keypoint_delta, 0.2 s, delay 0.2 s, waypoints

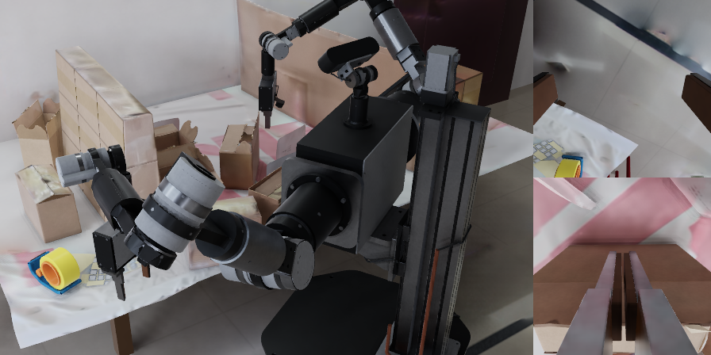R 4 990 2040, 0 100 0, -11 0 -99, 1. L -275 897 1096, 1 100 0, -48 0 -88, 74. Base. Head -22 47. Camera 1191, 0 51 86, 100 0 0

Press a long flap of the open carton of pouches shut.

R462521506500501504499500496 L500500500 E501500
